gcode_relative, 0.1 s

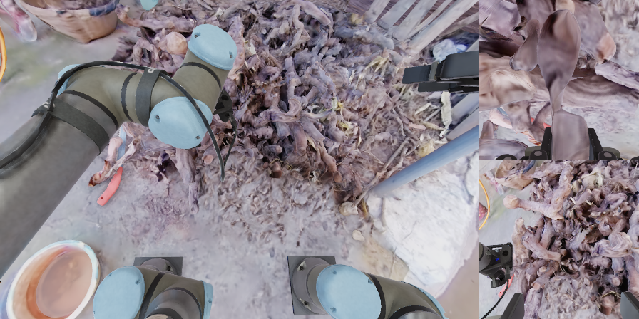R 330 -288 580, 53 58 -61, 32 -81 -49, 88. L 380 154 327, 2 38 -92, -89 -41 -19, 33. Camera 75 -6 803, 45 -1 -89, -1 -100 1

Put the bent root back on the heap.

T2 G91 G1 X0.1 Y0.0 Z-0.8 A0.0 B0.0 C0.0 S0.0
